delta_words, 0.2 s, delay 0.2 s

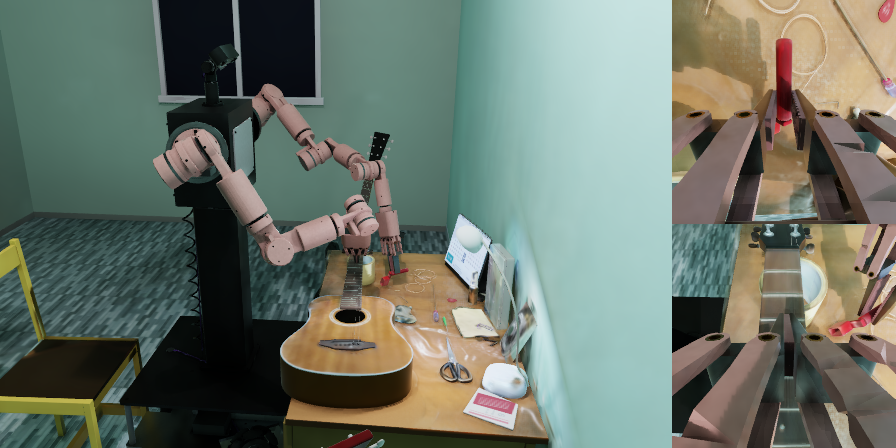R 66 750 1743, 5 76 65, 100 0 -8, 0. L 192 805 1784, 16 94 -30, 46 -34 -82, 13. Camera 867, 0 34 94, 100 0 0

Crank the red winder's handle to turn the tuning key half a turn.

R right 0 open 1 L up 1 near 1 tipaway 0 close 13
